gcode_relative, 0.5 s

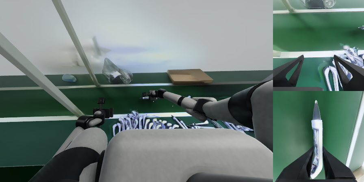R 592 -86 56, 34 22 -91, 93 4 36, 25. L 381 293 165, 70 1 -71, 1 -100 -1, 89. Base. Camera 65 58 701, 70 0 -71, -1 -100 -1

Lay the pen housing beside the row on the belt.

T1 G91 G1 X14.1 Y1.7 Z-18.6 A-1.3 B0.2 C3.1 S20.3
